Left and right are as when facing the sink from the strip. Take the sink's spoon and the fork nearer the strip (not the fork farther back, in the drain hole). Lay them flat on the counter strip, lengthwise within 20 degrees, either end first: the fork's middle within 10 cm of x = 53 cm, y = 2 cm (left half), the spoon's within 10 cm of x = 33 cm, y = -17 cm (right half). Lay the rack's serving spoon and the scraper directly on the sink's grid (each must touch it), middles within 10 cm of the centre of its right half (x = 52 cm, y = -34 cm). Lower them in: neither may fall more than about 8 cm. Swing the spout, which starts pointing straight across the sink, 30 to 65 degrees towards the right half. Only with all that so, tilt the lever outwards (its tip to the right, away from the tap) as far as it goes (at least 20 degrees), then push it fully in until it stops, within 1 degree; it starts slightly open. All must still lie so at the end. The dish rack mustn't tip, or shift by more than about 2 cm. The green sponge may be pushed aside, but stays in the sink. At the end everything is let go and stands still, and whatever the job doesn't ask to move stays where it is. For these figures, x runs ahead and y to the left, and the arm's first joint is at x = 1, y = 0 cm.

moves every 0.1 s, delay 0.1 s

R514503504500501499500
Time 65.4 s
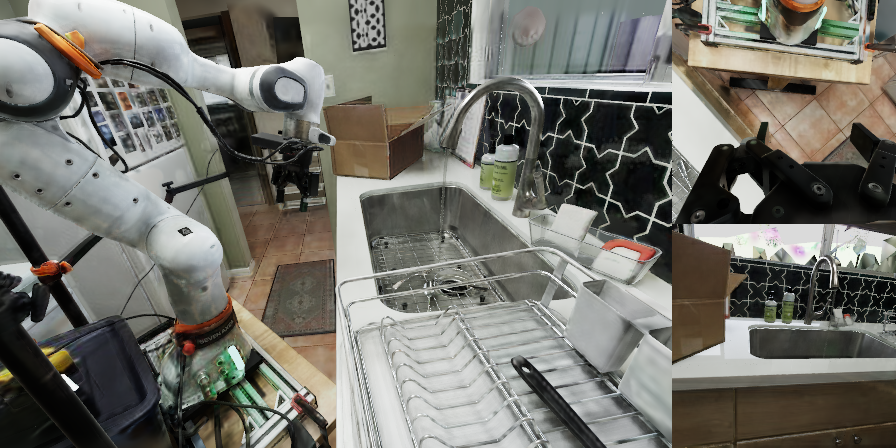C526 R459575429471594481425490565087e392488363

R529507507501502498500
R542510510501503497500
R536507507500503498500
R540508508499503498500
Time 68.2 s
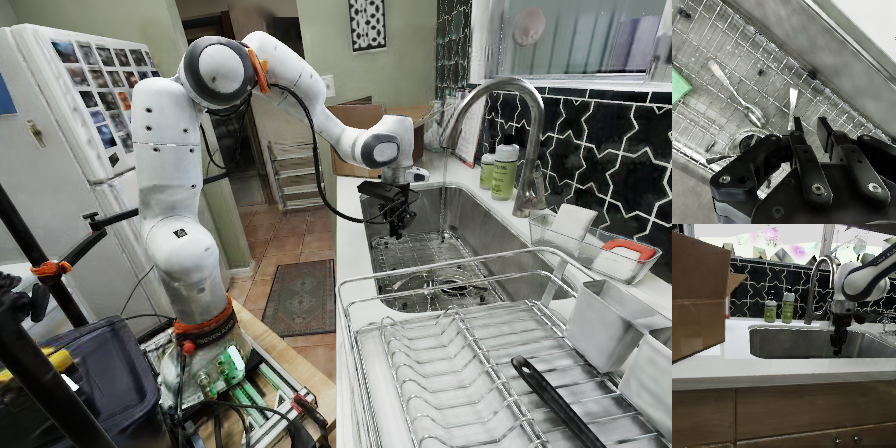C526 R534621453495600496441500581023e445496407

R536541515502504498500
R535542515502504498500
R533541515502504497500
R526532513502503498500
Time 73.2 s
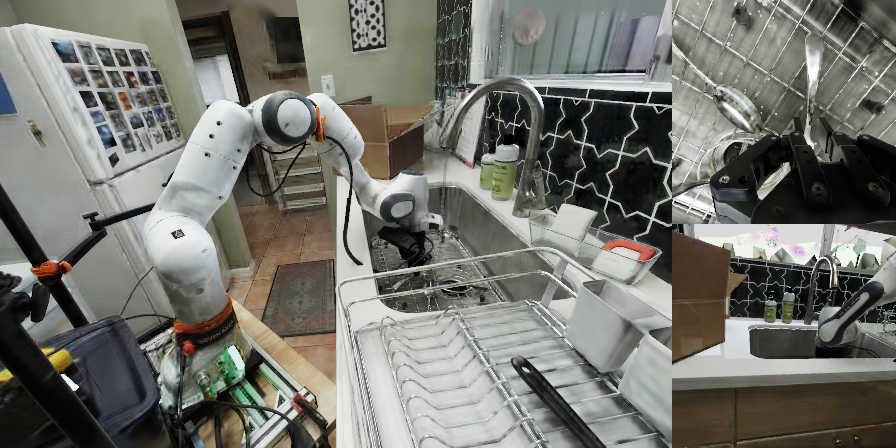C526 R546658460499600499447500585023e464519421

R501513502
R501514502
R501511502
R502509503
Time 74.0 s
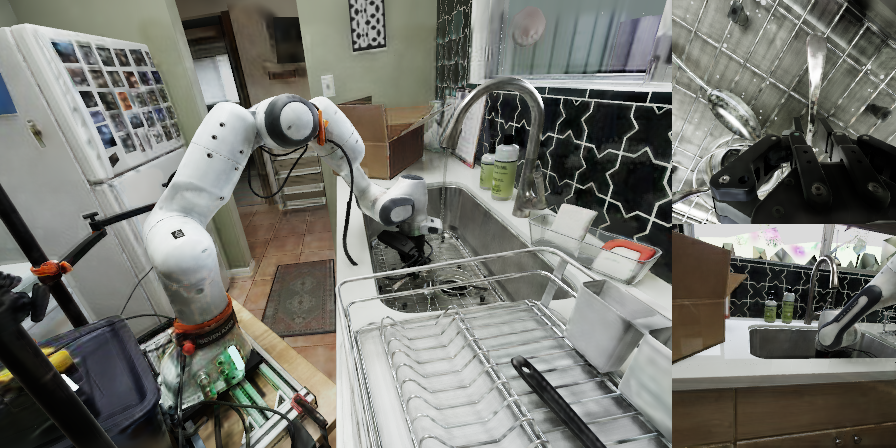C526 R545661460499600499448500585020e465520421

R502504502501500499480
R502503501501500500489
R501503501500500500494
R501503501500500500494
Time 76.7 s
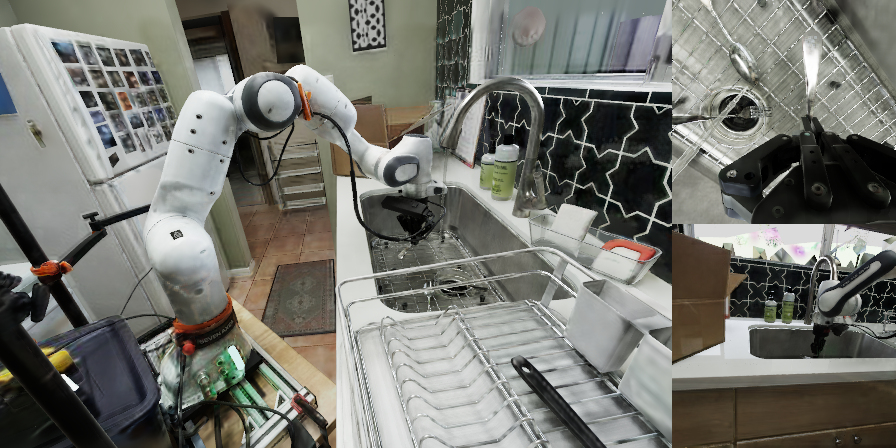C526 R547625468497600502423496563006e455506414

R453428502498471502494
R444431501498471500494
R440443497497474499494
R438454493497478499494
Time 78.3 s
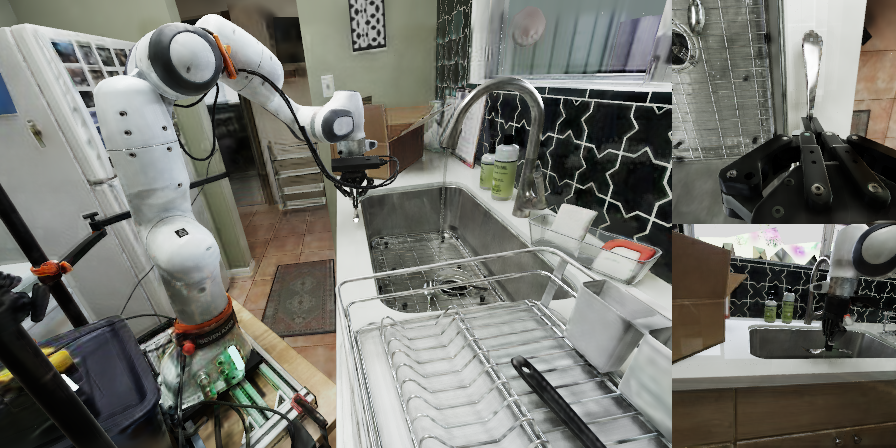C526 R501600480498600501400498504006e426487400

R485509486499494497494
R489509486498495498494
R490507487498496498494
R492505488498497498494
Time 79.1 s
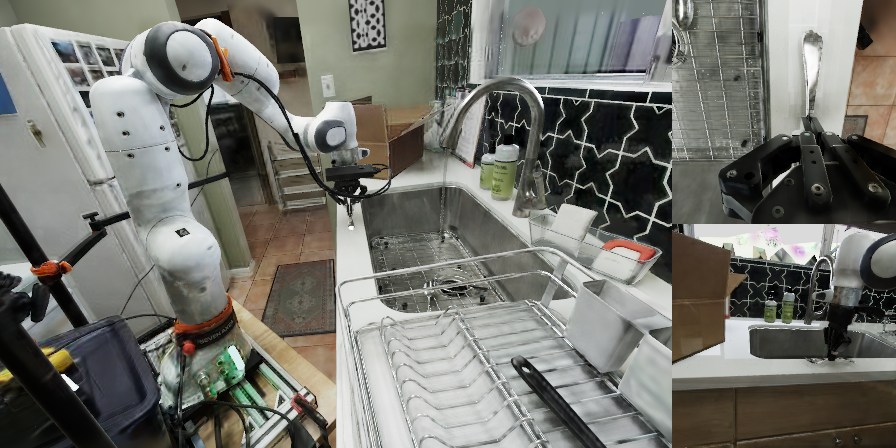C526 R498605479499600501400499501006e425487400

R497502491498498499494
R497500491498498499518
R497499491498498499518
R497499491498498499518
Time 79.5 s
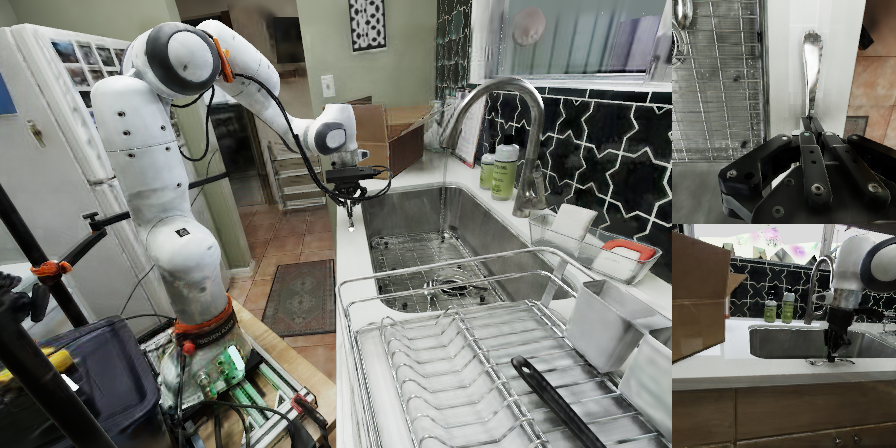C526 R498606479499600501400499501015e426487400

R497499491498498499509
R497499492
R497498493
R497497494
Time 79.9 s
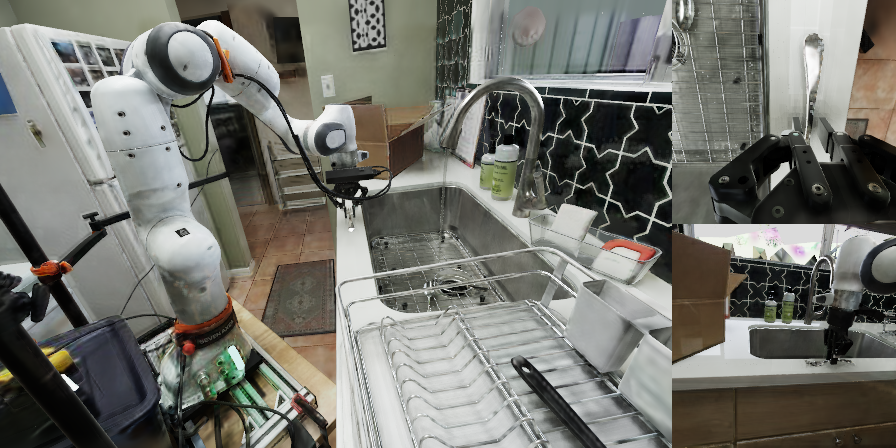C526 R497607478499600500400499500024e425487400

R498496495
R499496496
R499497498
hold
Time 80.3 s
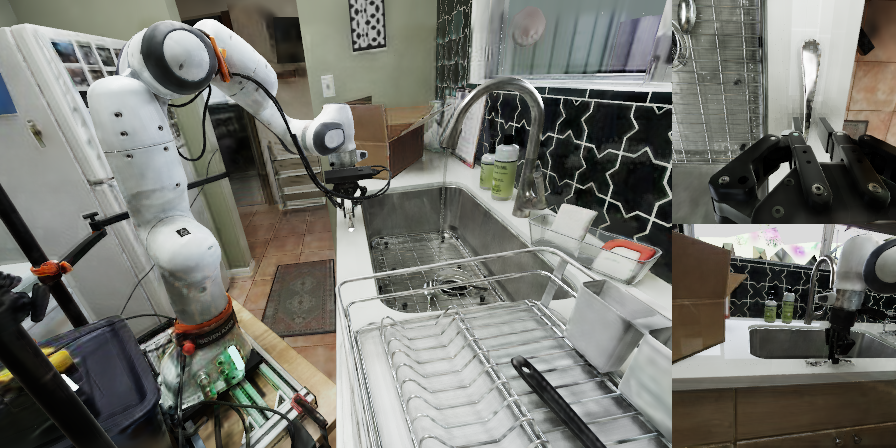C526 R497606477500600500400500499024e424487399

hold
hold
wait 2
R502483500
R503465499
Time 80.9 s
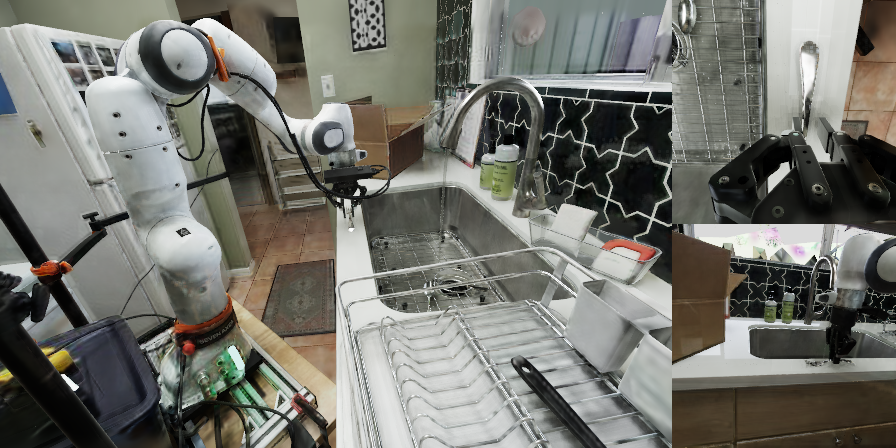C526 R497605476500600499400500499024e423486397

R516464493500501500500
R529469486501502500500
R537481481501503500500
R541497478500504501500
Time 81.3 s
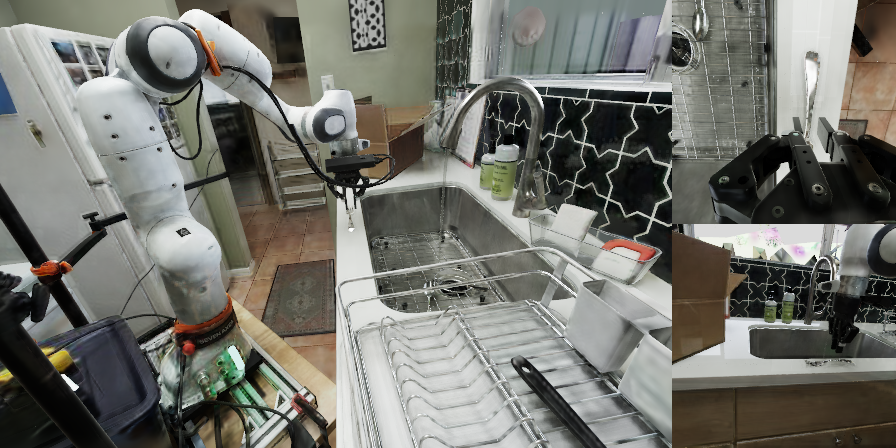C526 R502596473500600500400500501024e422486395

R542508479500504502500
R543515481500504502500
R533515490
R534518491
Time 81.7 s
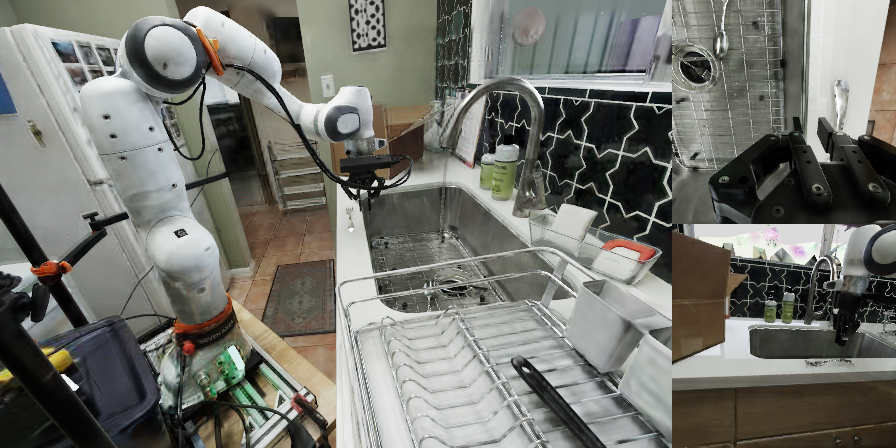C526 R512598464499600499400499505024e425486395

R536520491501503501500
R541523488501504500500
R535519492502503500500
R535523491502503500500
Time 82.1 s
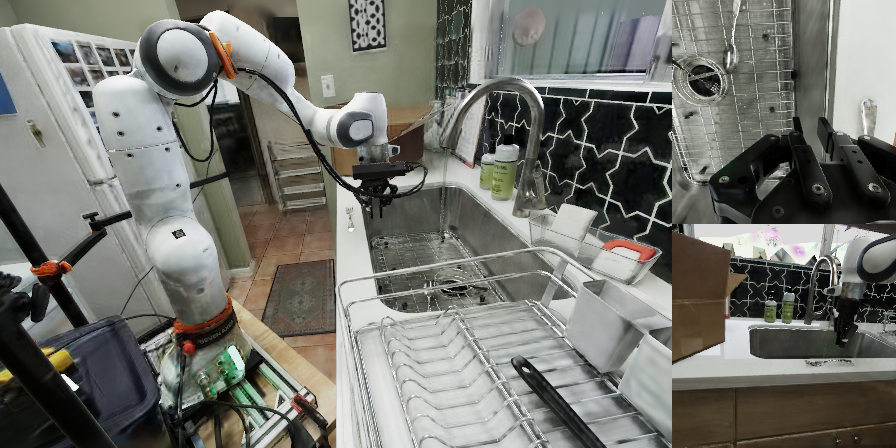C526 R520602458498600498400499508024e430488397

R535525491502504500500
R538529488503505500500
R532524493503504500500
R531527491503504500500
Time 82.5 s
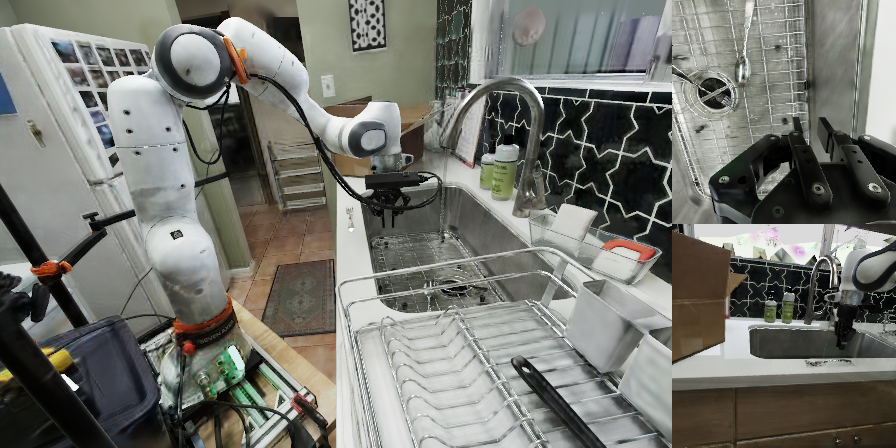C526 R528610451498600498401498512024e437490400

R531530491503504500500
R533534488503505499500
R528528492502504499500
R528531491502504499500
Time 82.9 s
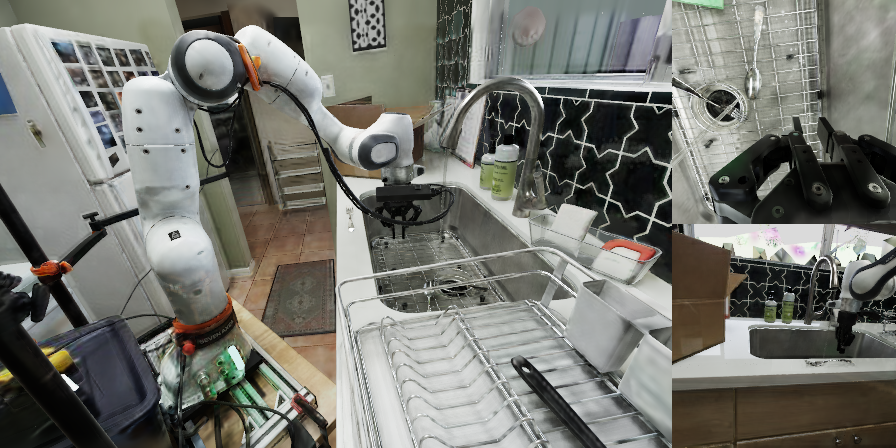C526 R534616446498600498401499515024e441493401

R528533491503504499500
R530538488503505499500
R526531491503504499500
R526534490502504499500
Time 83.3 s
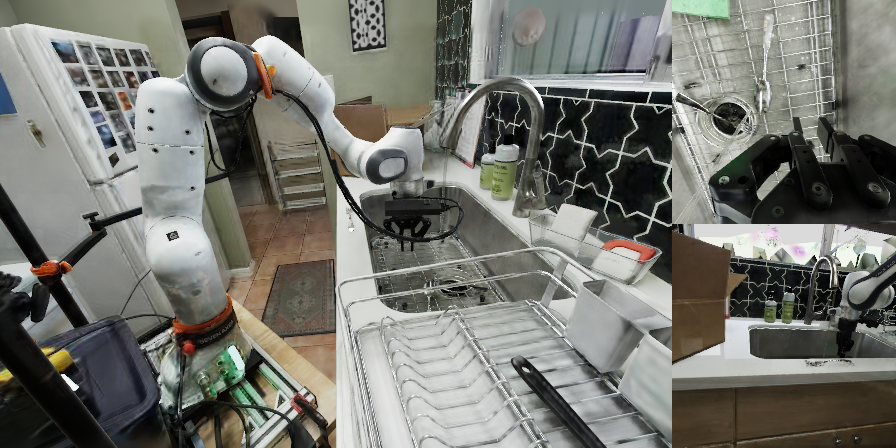C526 R539625441498600498402499518024e447496403

R526536490502504499500
R527538489503505499500
R524533491503504499500
R523531492503504499500
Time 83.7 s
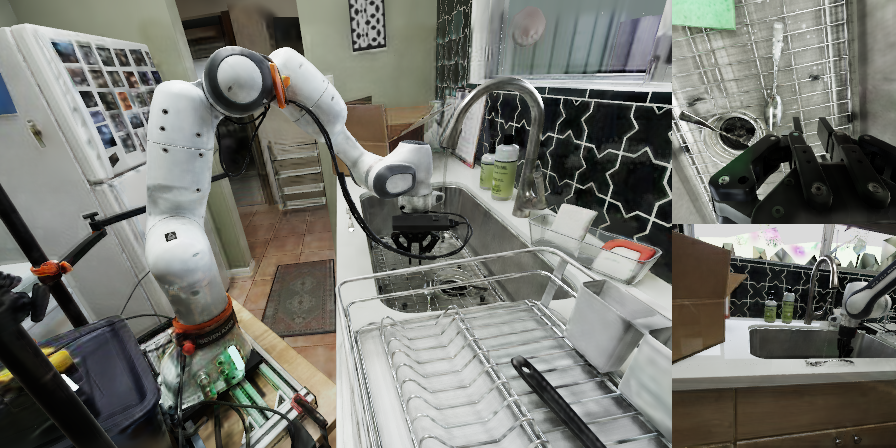C526 R543634436498600498402499521024e453500404

R521528494502503499500
R520525496503503498500
R519523498503503498500
R517520499503503499500
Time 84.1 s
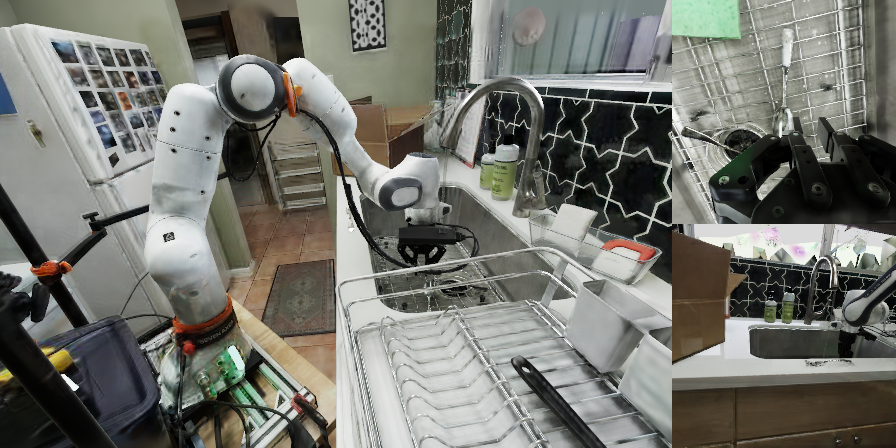C526 R546640432499600498403499523024e457503405

R515517500502502499500
R515515500502502499500
R515515501503502498500
R514515500503502498500
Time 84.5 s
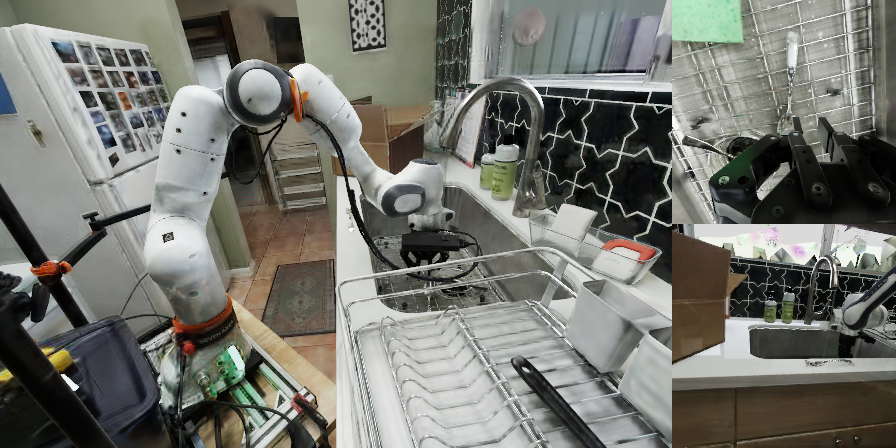C526 R547643431499600497403499524024e459505406

R514515500503502498500
R513513501503502499500
R512510503503502499500
R511508504503502499500
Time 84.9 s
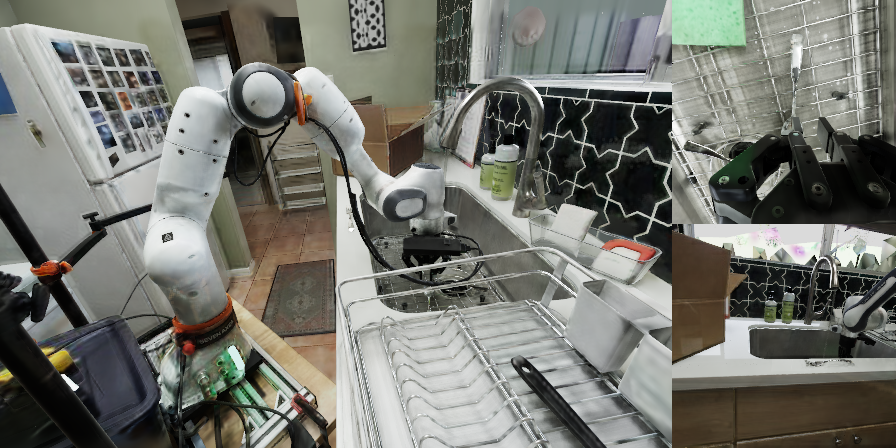C526 R548645429499600498403499525024e461506406

R510507505502502499500
R510506505502501499500
R510506505502501499500
R508506505
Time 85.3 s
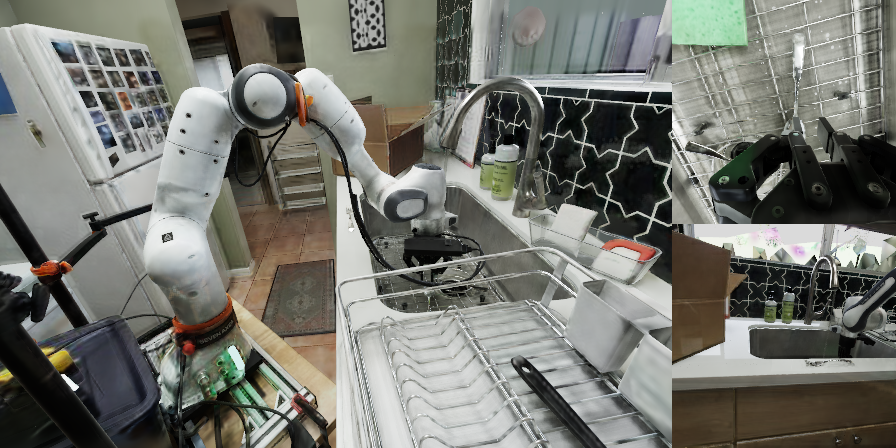C526 R549645430499600498403500526024e461507406

R506505503
R503504503
R501501502
hold
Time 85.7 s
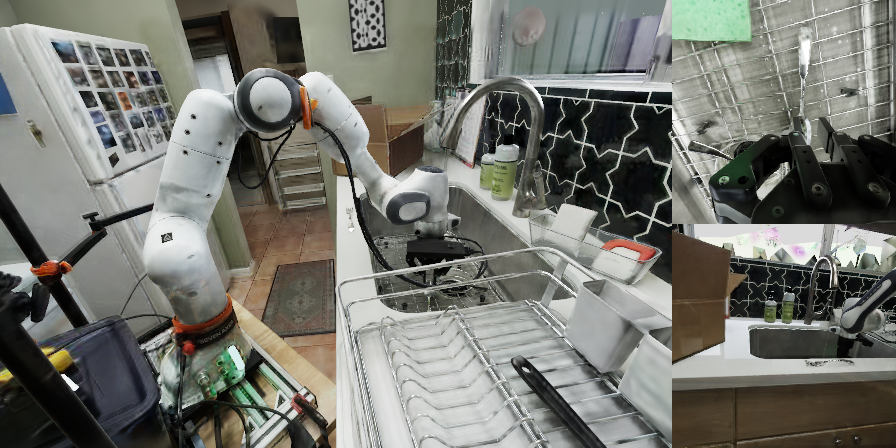C526 R551647431500600499403500526024e463508406

R499498501
R499498500
R498498500
R498498499
R498498499
R498498499
R498498499
R498498500
R498498500
R498498500
R498498500
R498499499
R498499499
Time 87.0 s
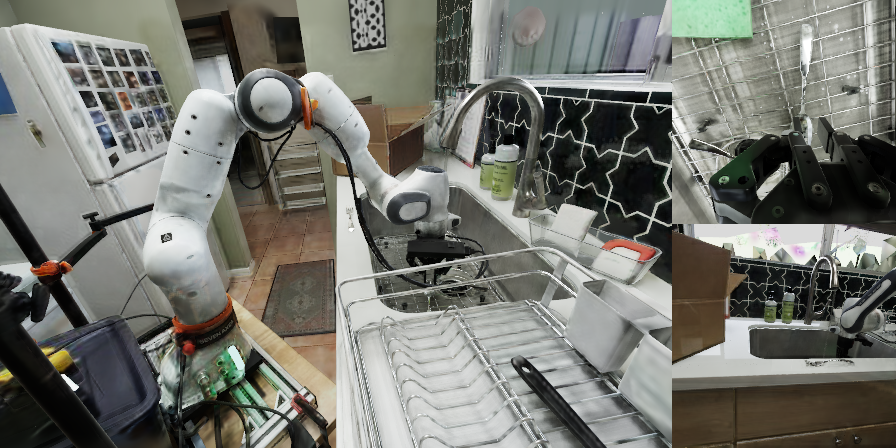C526 R551647431500600500403500526024e463508406

R497500499
R497500499
R498500499
hold
hold
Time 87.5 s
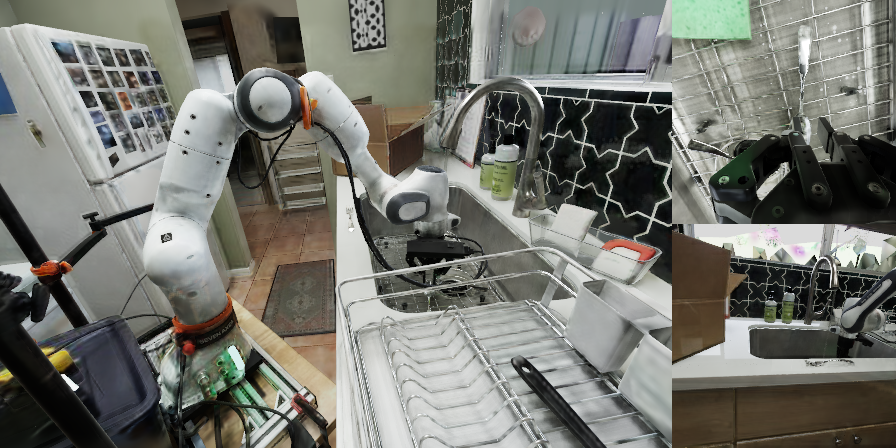C526 R551647431500600500403500526024e463508406

hold
R499512496
R499522492
R499527490
R502530492
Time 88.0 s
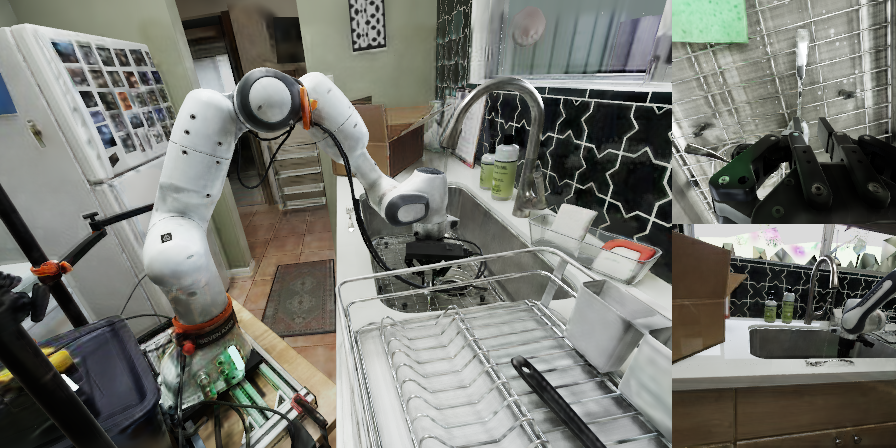C526 R549649429499600499403499526024e463508406

R504530496
R505527499
R506524501
R507521501
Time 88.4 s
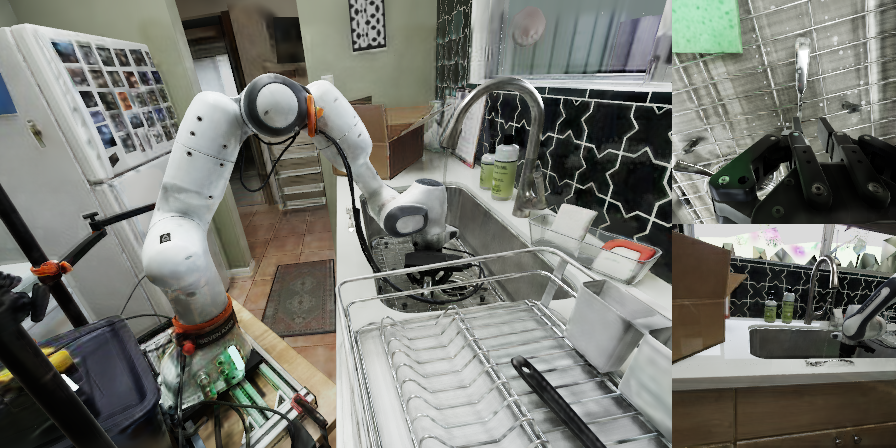C526 R548655427499600499403499526024e466511406

R508516501
R508515501
R509515502
R509517502
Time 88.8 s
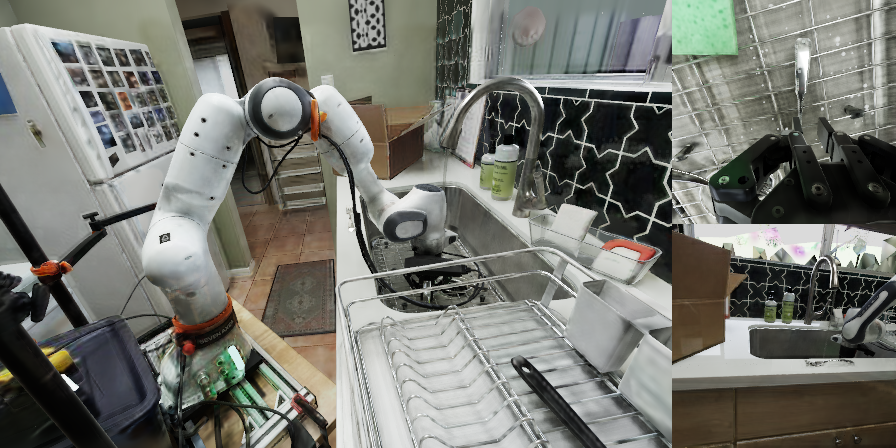C526 R548658427499600499403499526024e467512406

R509517503
R509515503
R510512503
R511510503
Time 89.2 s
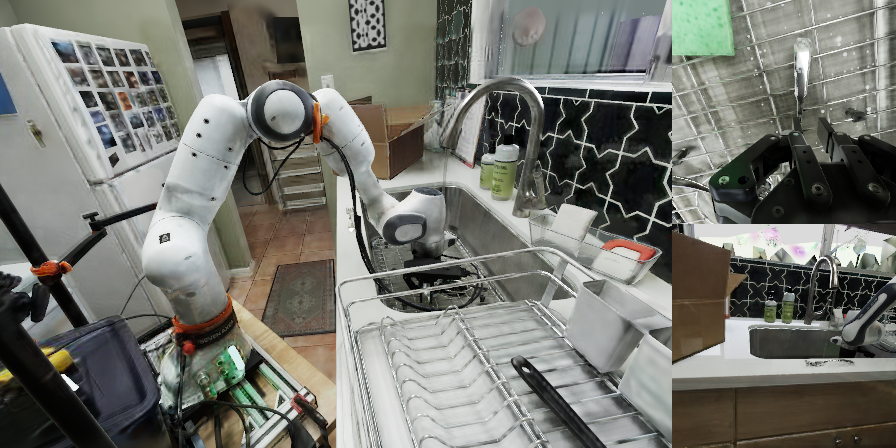C526 R547660427499600499403499526024e468513407

R511508503
R509508502501500499476
R506507501501500499476
R503504500500500500478
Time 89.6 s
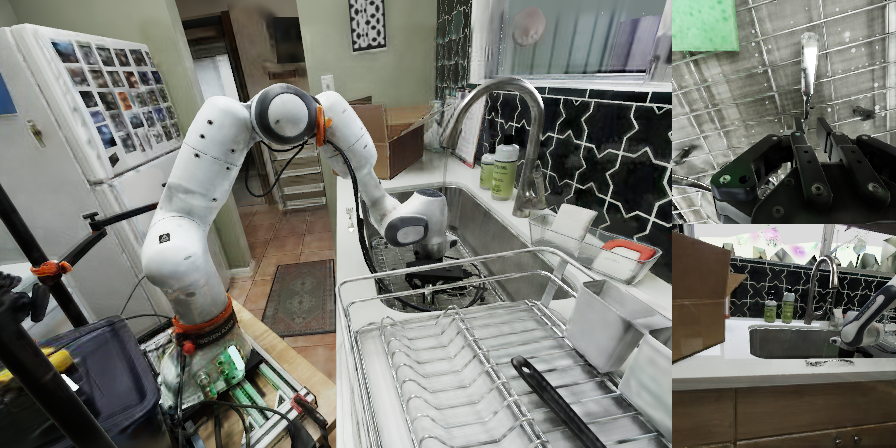C526 R550662427500600500403500526008e469515407

R501501500500500500488
R500500500
R500500500
hold
R499500500500500500514
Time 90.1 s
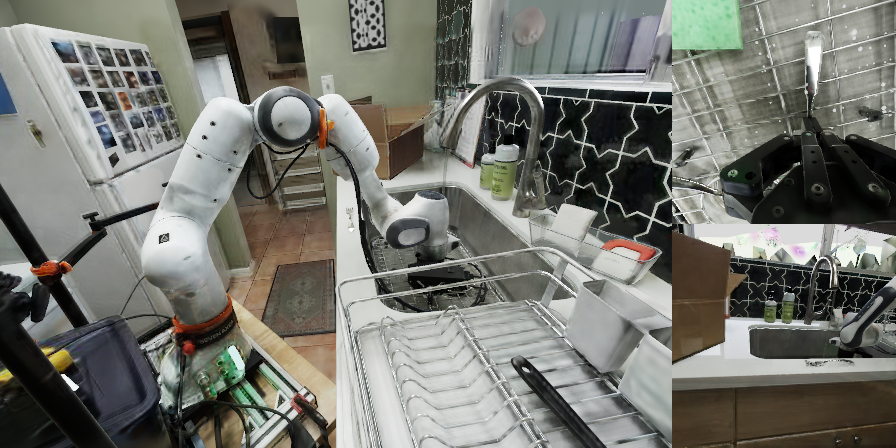C526 R551662427500600500403500526003e470516407

hold
hold
R499499500500500500490
R499498500500500500486
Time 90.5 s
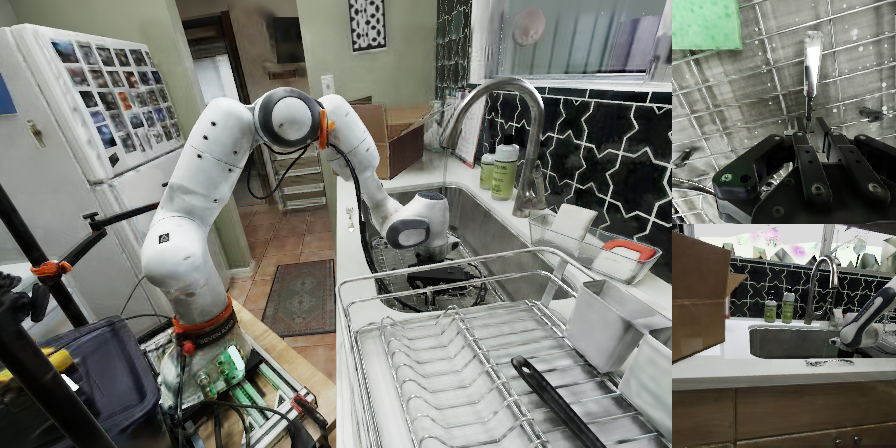C526 R550663427500600500403500526015e470516407

R499498500500500500489
R499498500
R499498500
R499498500
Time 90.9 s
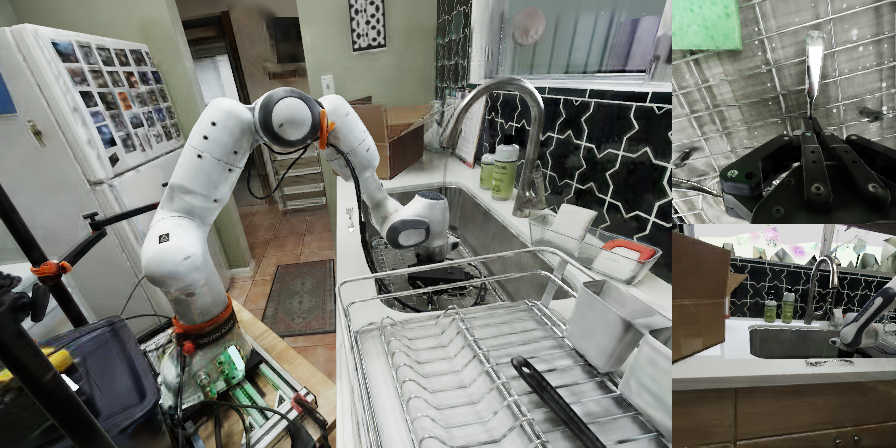C526 R550663427500600500403500526004e469515407

R499485500
R499472500500500500490
R496454499
R489440497500499501496
R477429492499497502496
R467424487498496502496
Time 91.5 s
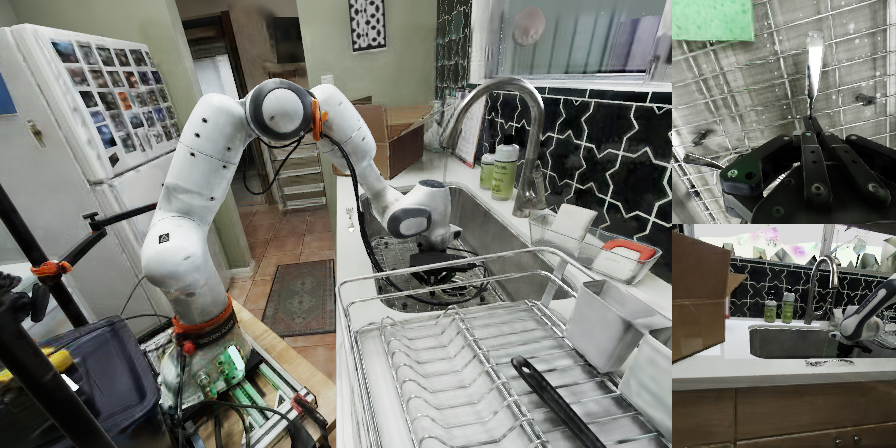C526 R552648429501600502403501525004e462508404

R458423483497495502496
R452424481497494502496
R458446484497495502496
R456448484497495502496
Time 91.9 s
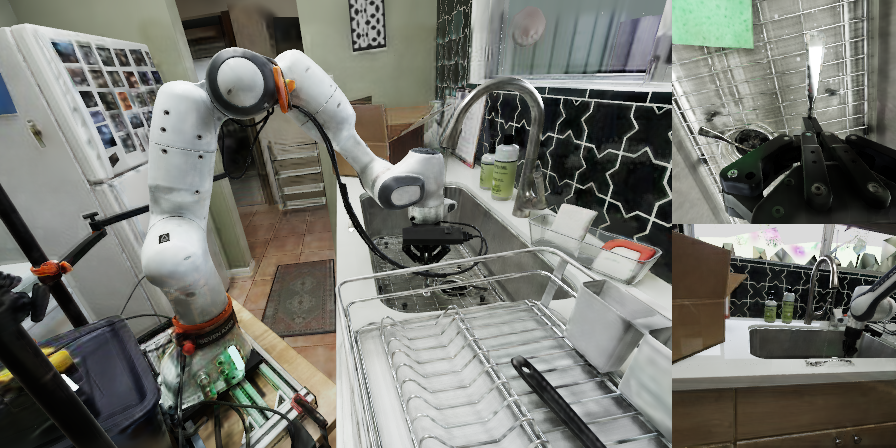C526 R545629427501600502402501521004e451497399

R454448483497494502496
R450442482497493501496
R446436481498493501496
R439436480498493501496
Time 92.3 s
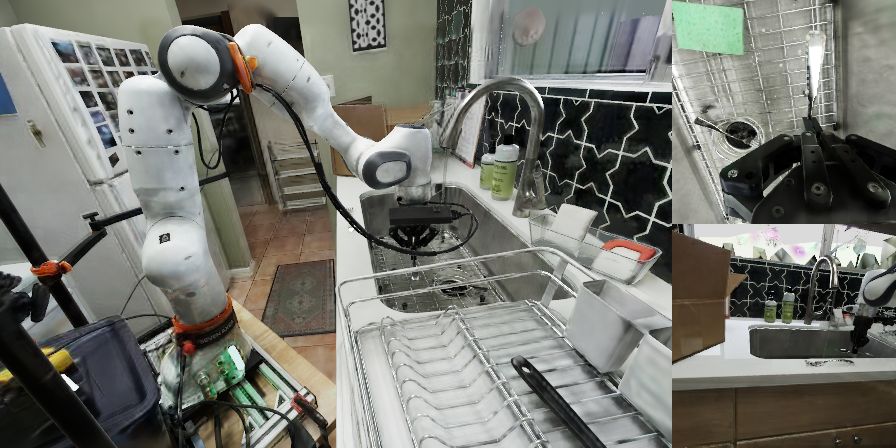C526 R536614425500600501401500515004e436489393

R434439479498492501496
R433454479498492501496
R434468480498493500496
R436480481499493500496
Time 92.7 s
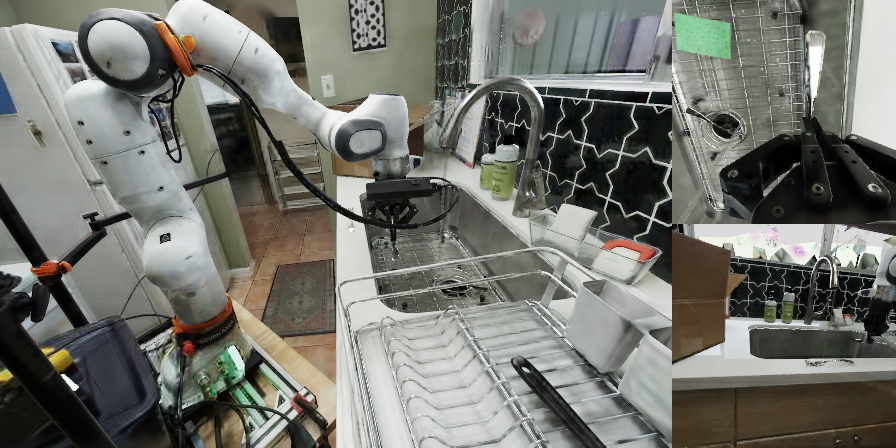C526 R521598421500600501400500508004e418484384

R452490484499495500496
R453500485498495500496
R455507485498496501496
R455511486498496501496
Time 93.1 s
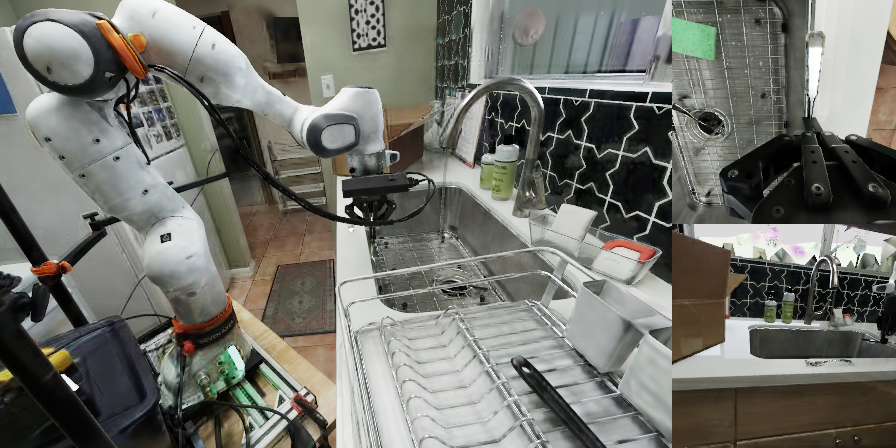C526 R508596418500600501400500503004e405484378

R462510488498496500496
R472512491499497500496
R481514493
R488516495
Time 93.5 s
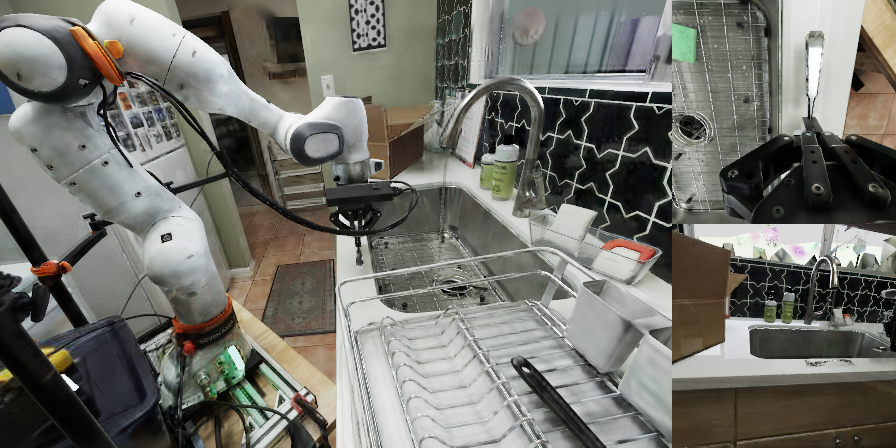C526 R500599416499600501400499500004e399485376

R491516496
R493514496
R495513497
R496513497
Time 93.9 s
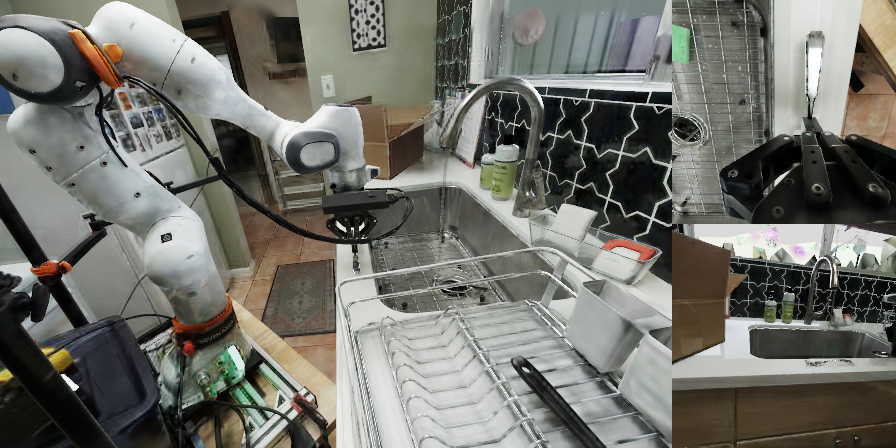C526 R498603416499600501400499500004e399485375

R497514497
R498514497
R498512497
R499509497
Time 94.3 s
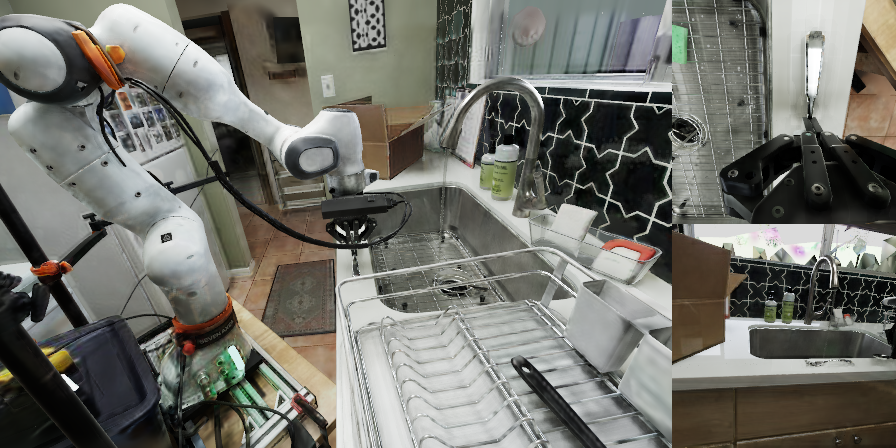C526 R498605416500600501400500500004e400484376

R499506498499499500520
R499505498499499500520
R498505497499499500519
R498505497499499500510
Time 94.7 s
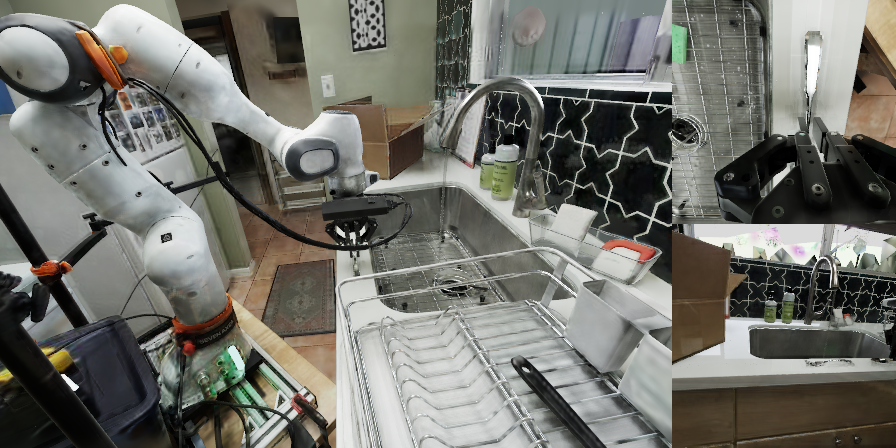C526 R498606416500600501400500500023e400484376

R498505497
R499503498
R499502499
hold
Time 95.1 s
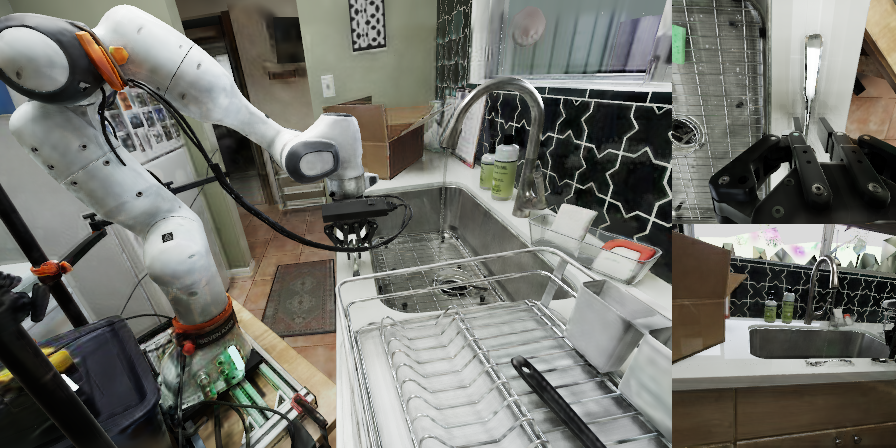C526 R498607415500600500400500498024e401484375

hold
hold
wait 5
R501481499
R502463498
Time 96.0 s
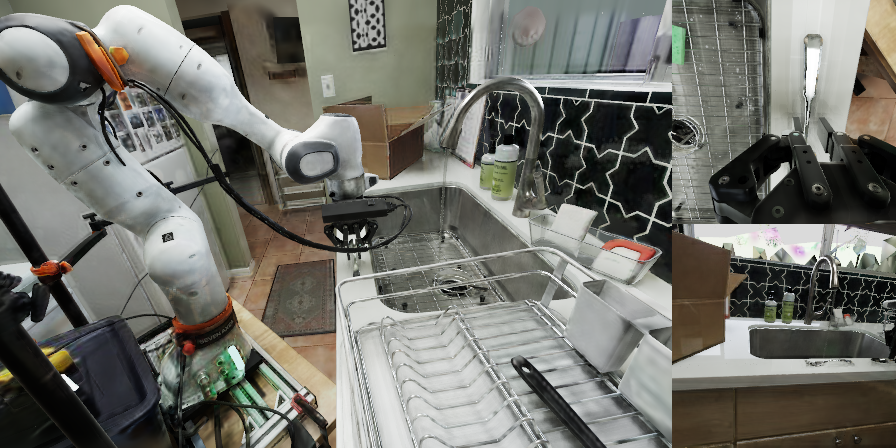C526 R498607415500600500400500499024e400485375

R509447483500500500516
R515436469500499500516
R518443459500498500513
R519453456500496501500
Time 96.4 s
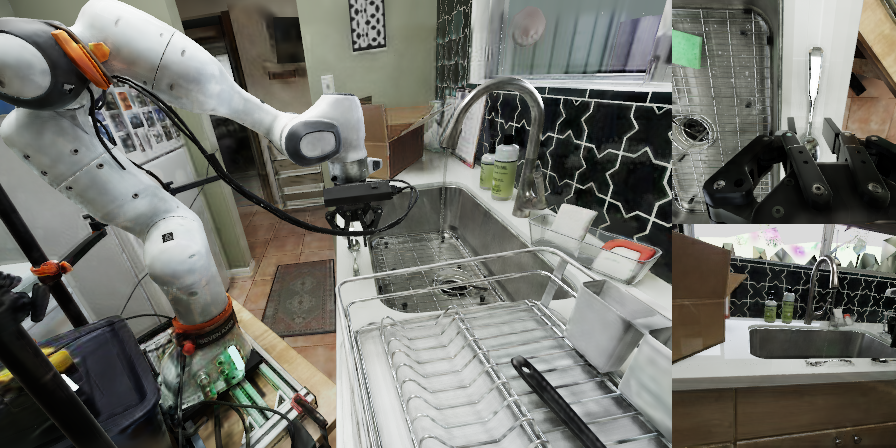C526 R503593409501600500400501500040e396485372

R517464457500495502500
R512475469500496503500
R513478469500495503500
R515479467499495503500
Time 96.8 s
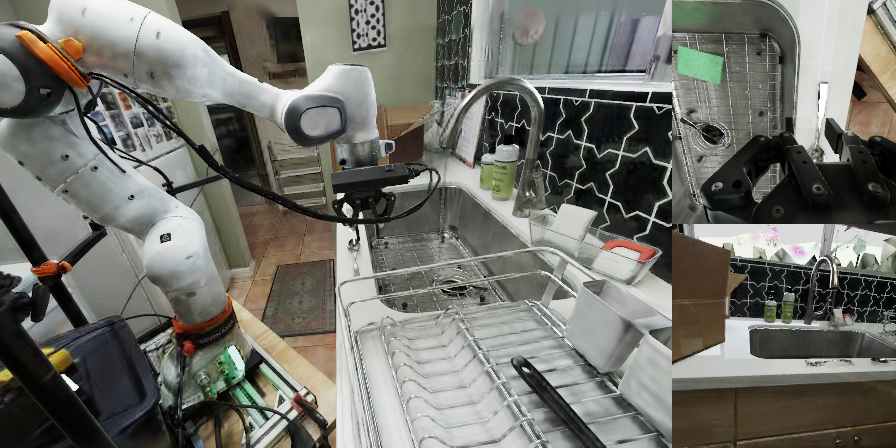C526 R508584398502600501400502498040e394486370

R518477462499495502500
R515481469499495503500
R516481468499495503500
R518481466499495503500
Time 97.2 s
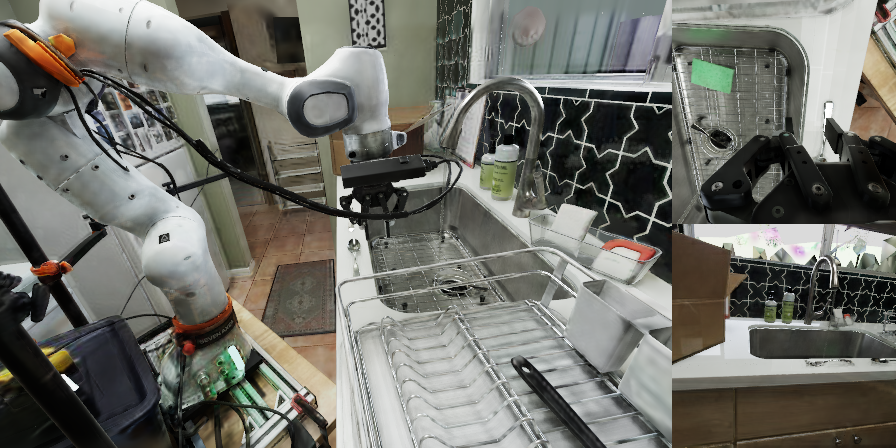C526 R513579388502600500400502497040e396486370

R521480462500494503500
R516483468500495503500
R517483467500495503500
R518483465499494503500
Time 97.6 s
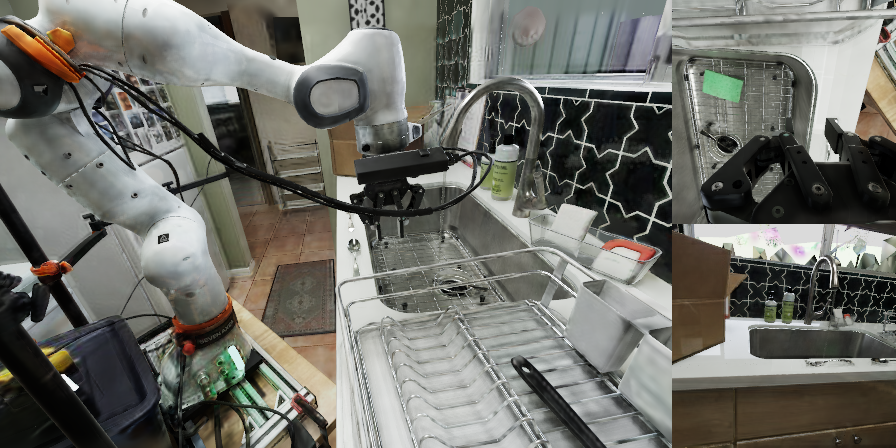C526 R518575379503600500400503495040e399485370

R521482461499494503500
R517484468500495503500
R518486467500495503500
R519487465500494503500
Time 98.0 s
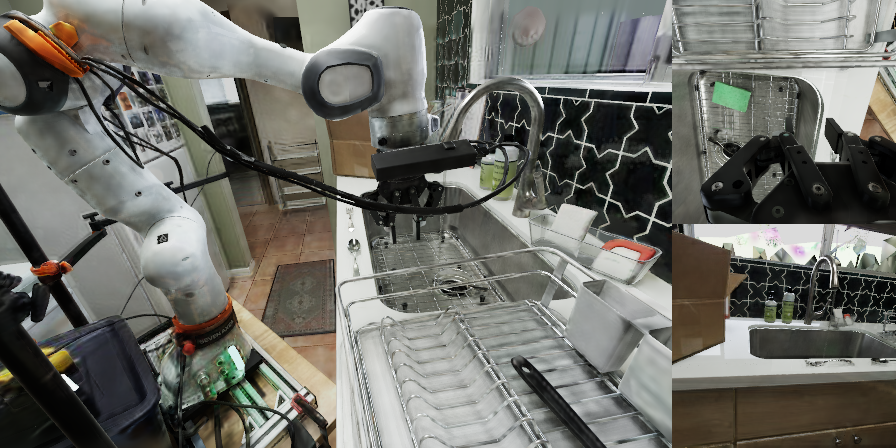C526 R524572369503600500400503493040e403485370

R521486461500494503500
R517488469501494504500
R518490469501494504500
R520492468502494503500
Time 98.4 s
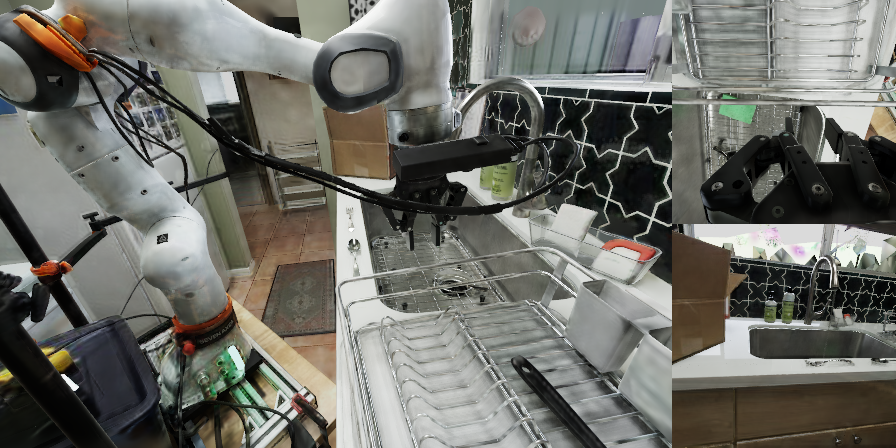C526 R530569357502600498401502489040e410484372

R524492464502494503500
R519493472503495503500
R520495471503495503500
R522498469503494503500
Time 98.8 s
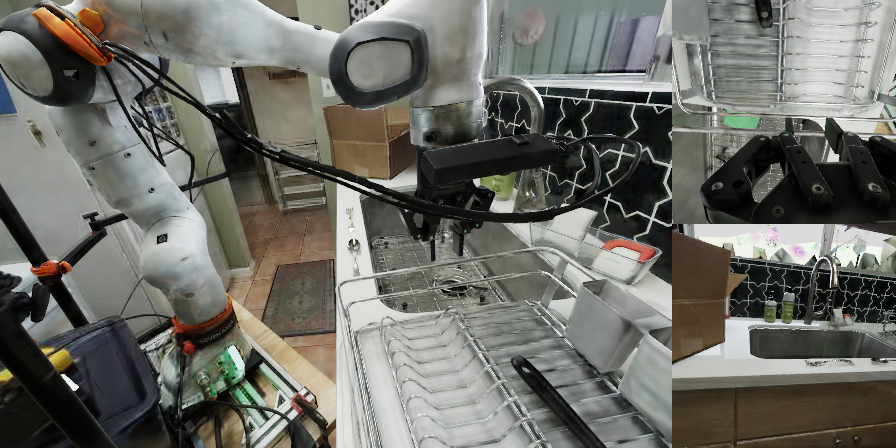C526 R535569346502600498401502487040e418485373

R524499464503494503500
R520499471502495503500
R521501470502494502500
R523503470503494502500
